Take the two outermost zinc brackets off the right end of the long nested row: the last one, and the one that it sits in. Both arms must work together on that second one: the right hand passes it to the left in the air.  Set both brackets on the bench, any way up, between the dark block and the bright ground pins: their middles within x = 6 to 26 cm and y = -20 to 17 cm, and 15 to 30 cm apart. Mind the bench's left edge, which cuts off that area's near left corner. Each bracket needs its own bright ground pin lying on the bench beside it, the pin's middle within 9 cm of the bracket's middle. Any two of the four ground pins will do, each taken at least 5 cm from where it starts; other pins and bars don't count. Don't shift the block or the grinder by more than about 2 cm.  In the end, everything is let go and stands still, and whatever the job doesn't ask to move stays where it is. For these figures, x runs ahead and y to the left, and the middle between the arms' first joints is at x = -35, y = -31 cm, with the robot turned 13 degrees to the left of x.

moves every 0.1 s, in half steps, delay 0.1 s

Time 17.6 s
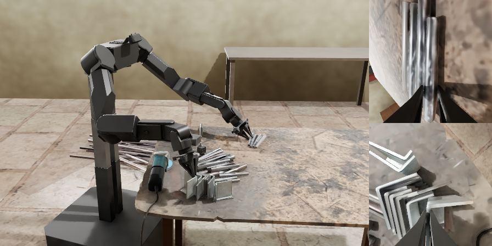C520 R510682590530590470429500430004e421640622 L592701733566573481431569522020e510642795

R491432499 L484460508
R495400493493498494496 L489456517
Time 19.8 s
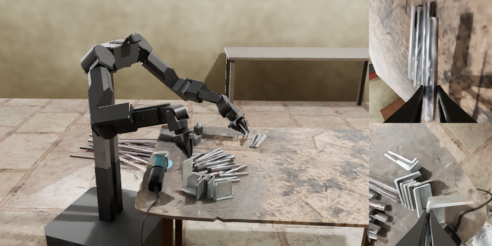C520 R507662590530591471429500429004e418630615 L587694736566573483430568521020e507645802

R506502517e502482493 L415502414500492511490
R510504528500496500496e505480492 L392498376494496513490
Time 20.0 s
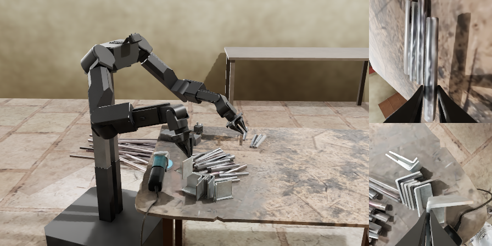C520 R507661591531590471429502430004e418628615 L581695734564576490426565518020e505649799

R509502535497492503496 L391494368493498511490
R516504549497492503496 L403496387495496508490
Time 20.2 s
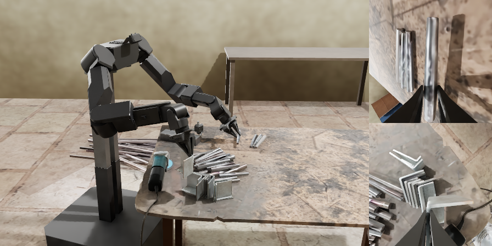C520 R508661593530591471430501429004e418627614 L572696725562578491423562516020e502652794

R521504563499492503496 L413498404495494510490
R531504578500488500496e529492504 L441518432496498508490
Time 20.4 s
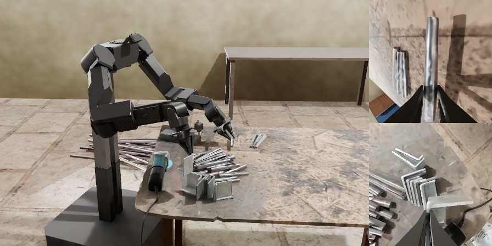C520 R507661596530590470430499429004e419627614 L564696717560580493421560513020e498656788

R537508595502486499496e536490506 L466534453
R536506604501484502496 L483540483
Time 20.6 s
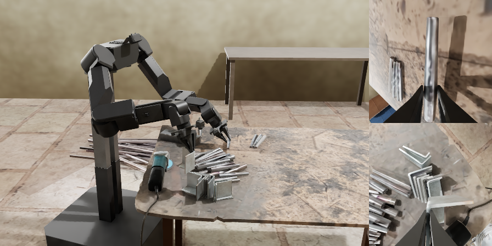C520 R510661605531591471432500427004e421626615 L559697711559580491420560510020e496658784

R536506604500484500496 L486540490
R540506613500484500496 L486524486503502503514
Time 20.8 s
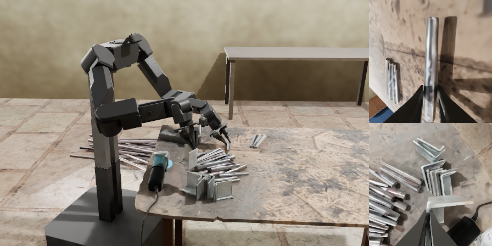C520 R513661613532590472435499424004e425626616 L559701712558581492420559510020e495659784

R540506615501484502496e563490519 L487510483503502501513
R543506623503482501496e570484521 L485502482501502502511
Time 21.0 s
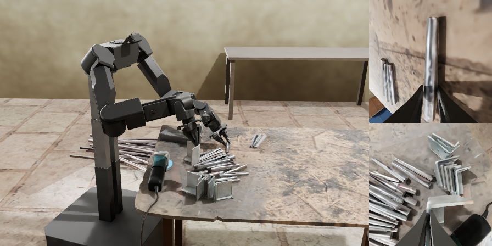C520 R517661623533590473437500423004e431626618 L559701712558581492420559510030e495659784

R540504620498482501496 L482498481
R542510625498484501496 L473480480
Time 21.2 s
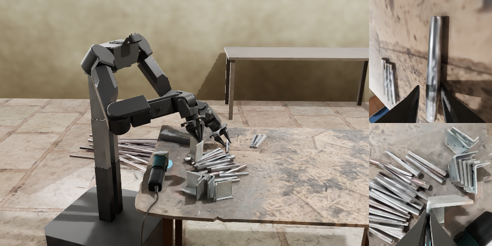C520 R520661633534590474440499420004e437625620 L559701712559581493420559510030e495659784

R541514634501482502496 L468464482
R542514638501480502496e587490551 L476450492496508500500
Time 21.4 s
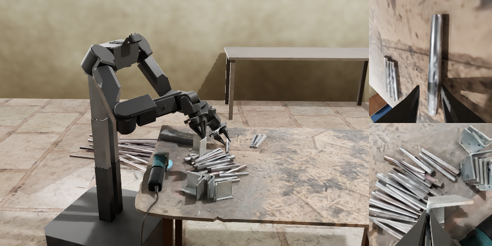C520 R524662645535590476444499417004e444626624 L558696712559580494420559511030e495659784

R542516638500482500496e588484555 L486452509497510499500
R544514637498482501496 L541466549498512494500
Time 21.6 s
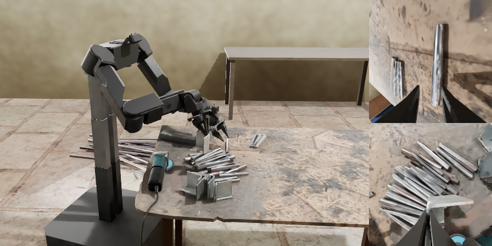C520 R528663657536591478448500415004e452625629 L556690711558580489421559513030e495659786

R546520643499482503496 L593486585498512490500
R545526645499484503496 L625492614506510487500
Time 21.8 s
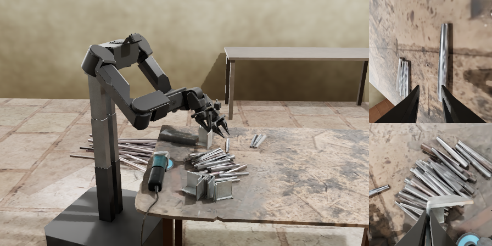C520 R532664672539590481454501411004e460625636 L563689717559578482423562515030e498656793

R547528638497486503496 L627490607508512486500
R547530638497486503496e575496604 L608498590507512491500
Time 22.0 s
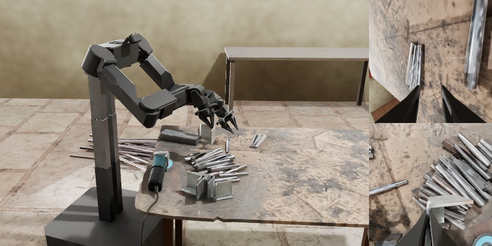C520 R537666686539590484459501409004e468626646 L576686727563574478428567519030e503650801

R548528642496486501496e571494612 L594508587506510493500
R541534623497486503496 L565512566508506497500
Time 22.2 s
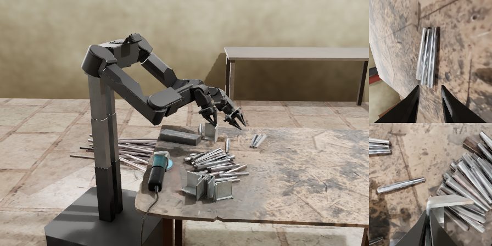C520 R541668700540590485464501407004e474626656 L586685734565571473432570522030e507644806

R534548605499490503496 L540514549509500501500
R516574560 L514514516
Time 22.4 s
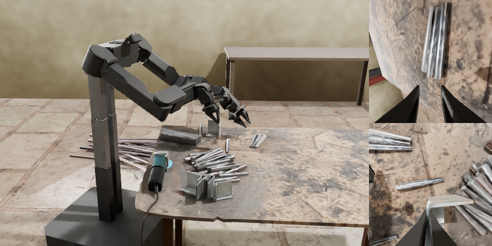C520 R546669711543589487469501405004e478628665 L590685739565572475432570523030e509641808

R503592531498502507496 L504512505
R497592510498502507496 L501510504
